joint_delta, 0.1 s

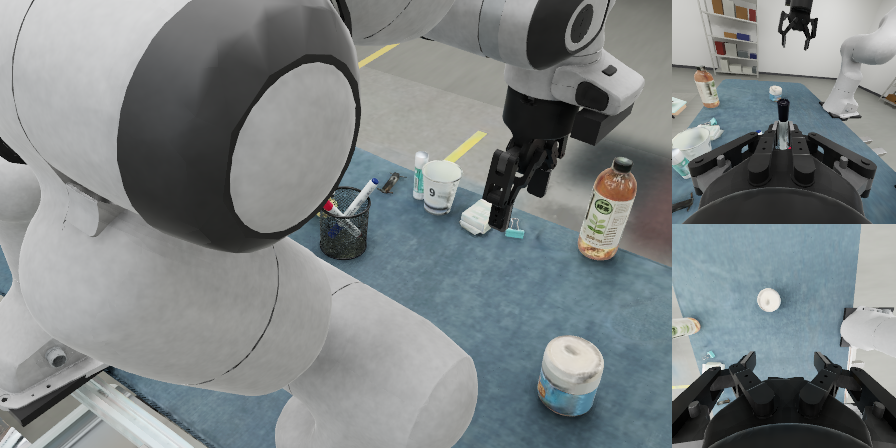R joints -1 -40 -1 -154 0 112 45, 325 -261 302, -3 1 -100, -100 2 3, 85. L joints -28 19 41 -130 -65 83 99, 430 119 207, -23 -91 -34, -97 19 14, 14. Camera -300 -499 766, 61 50 -61, 64 -77 0

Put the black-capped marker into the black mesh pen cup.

L527590466513458503577486
